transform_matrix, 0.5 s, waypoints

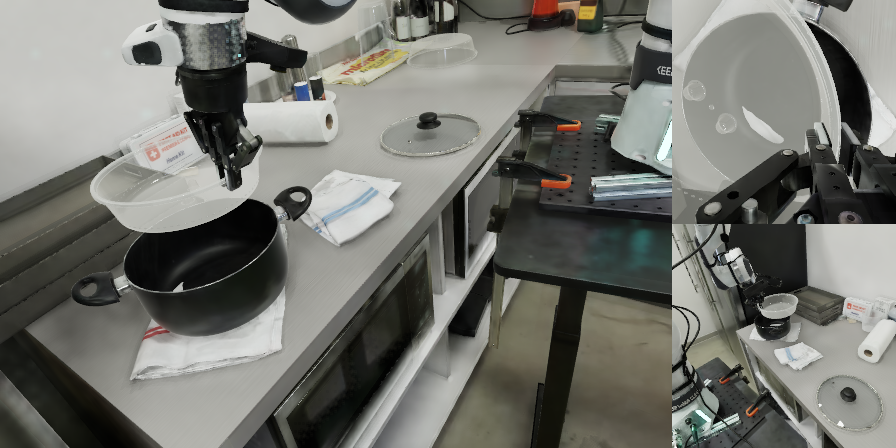R 529 314 217, 23 -3 -97, -94 25 -23, 9. Camera 117 720 476, 45 -71 -55, -89 -43 -17
matrix: -0.252 -0.941 0.228 0.529 -0.967 0.252 -0.027 0.314 -0.032 -0.227 -0.973 0.217; gripper: 0.009

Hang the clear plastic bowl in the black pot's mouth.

matrix: -0.257 -0.941 0.221 0.494 -0.966 0.249 -0.065 0.361 0.006 -0.230 -0.973 0.200; gripper: 0.000
